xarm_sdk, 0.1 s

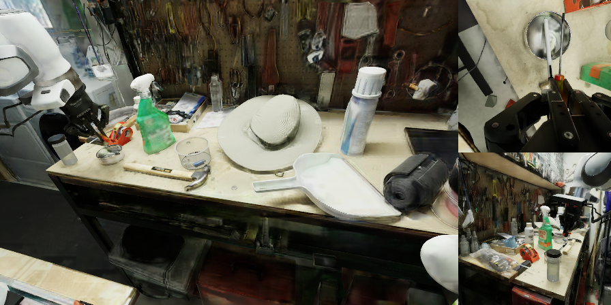R 429 -65 127, 25 3 -97, 89 -41 21, 11. Camera -21 -633 450, 77 27 -57, 28 -96 -8
arm.set_servo_cartesian([428.7, -64.8, 126.7, 167.5, -7.6, 66.8])
arm.set_gripper_position(111)

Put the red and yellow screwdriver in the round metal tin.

arm.set_servo_cartesian([452.6, -17.5, 106.3, 168.8, -13.4, 62.2])
arm.set_gripper_position(0)
